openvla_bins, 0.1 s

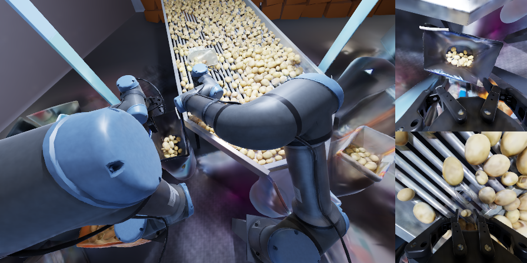R 29 -140 926, 6 49 87, 80 49 -33, 40. L -249 -31 800, 7 50 86, 44 76 -48, 87. Camera 755, -7 -49 -87

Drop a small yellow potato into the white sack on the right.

128 128 128 127 128 128 101 128 128 128 128 128 128 255
